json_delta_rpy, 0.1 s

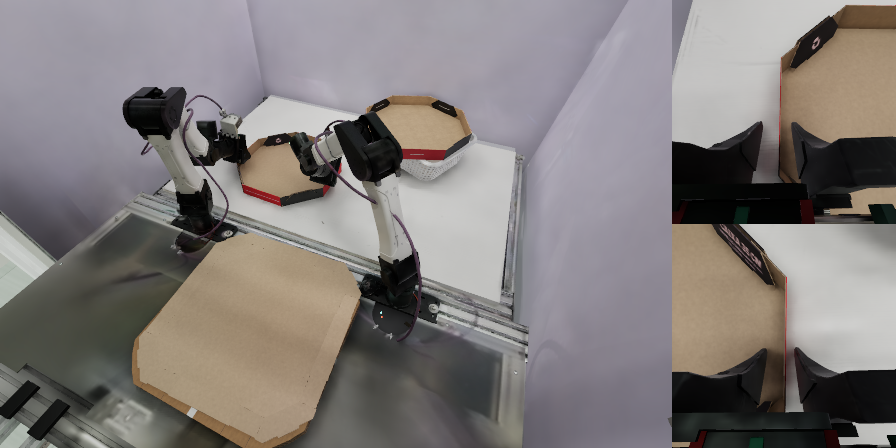R 326 35 22, 78 -2 -63, 0 -100 2, 38. L 327 380 30, 92 -1 -40, -1 -100 1, 41. Camera -439 -318 735, 61 26 -74, 40 -92 0

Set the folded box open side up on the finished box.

{"right": {"rotation": {"roll": -0.1, "pitch": 0.0, "yaw": 0.0}, "grip": 0.42}, "left": {"grip": 0.46}}
